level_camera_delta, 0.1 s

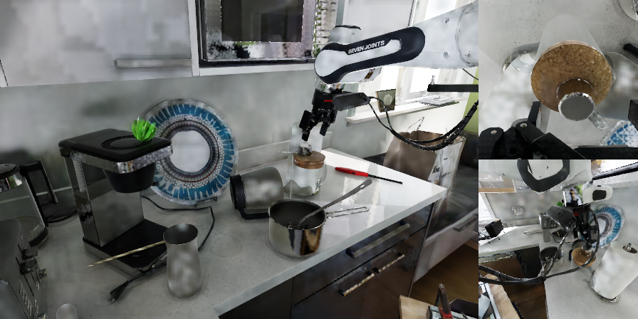R 249 277 902, -13 97 20, -80 1 -60, 87. Camera 559, 0 37 93, 100 1 0

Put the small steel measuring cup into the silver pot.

R500496516501500503500
